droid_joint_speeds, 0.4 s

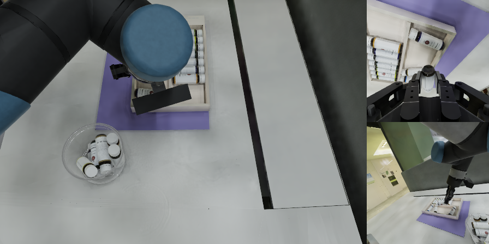R joints -212 -54 94 -103 -67 37, 578 -85 111, -16 55 -82, -96 -27 0, 22. Camera 636 -449 566, 3 45 -89, 100 -6 0

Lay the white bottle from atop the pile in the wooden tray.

[0.04, 0.11, 0.01, -0.15, 0.00, 0.05, 1.00]
